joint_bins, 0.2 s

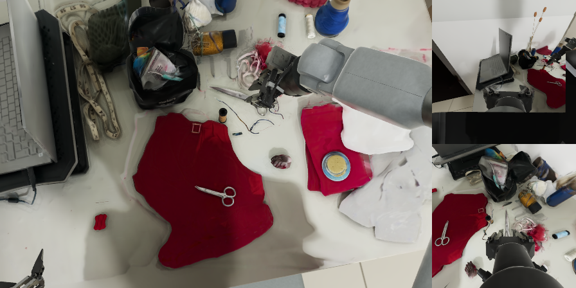R joints 30 52 -107 75 81 -17 -21, 571 -166 33, 21 37 -90, 87 -50 0, 31. L joints 117 -69 -73 -137 -23 34 32, 292 337 208, 78 -20 -59, -26 -97 -1, 89. Camera 159 -9 1215, 25 -5 -97, -18 -98 0

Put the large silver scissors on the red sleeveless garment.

126 129 128 126 128 129 128 87 128 128 128 128 128 128 128 255
